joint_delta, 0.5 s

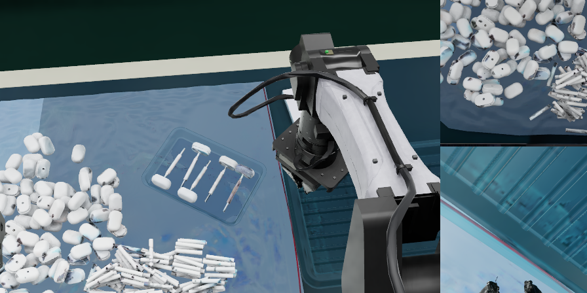R joints 1 123 104 -74 0 49, 404 -173 83, -5 0 -100, -76 -65 3, 13. L joints 13 78 99 -85 6 11, 274 229 312, 45 0 -90, 0 -100 1, 94. Camera 55 -13 805, 51 -5 -86, -9 -100 0

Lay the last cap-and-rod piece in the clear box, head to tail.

R389411406525493453499
